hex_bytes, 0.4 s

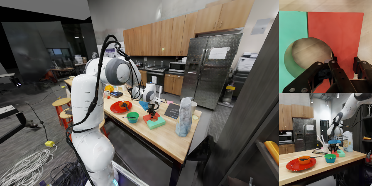R 79 590 705, 0 100 -1, -37 0 93, 31. Camera 614, -2 43 90, 100 6 0

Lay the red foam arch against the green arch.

7F98057F67FE81280372B
